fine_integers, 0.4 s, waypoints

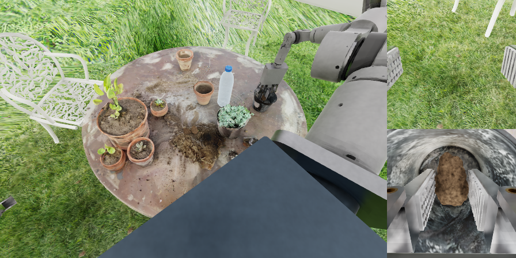R 397 -773 64, 0 -1 -100, -50 -86 1, 29. L 602 450 41, 73 2 -68, 2 -100 -1, 81. Base. Head -36 54. Camera 47 -36 777, 46 -35 -82, -59 -81 1
39652,-77254,6409,30272,-8171,52,2853,60157,45000,4133,-28649,-203,-12499,8051,0,0,0,-6202,9495

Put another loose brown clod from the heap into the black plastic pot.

39519,-77196,5684,30272,-8165,42,2616,60149,45007,4134,-28655,-198,-12501,8051,-7,-2,-5,-6195,9480
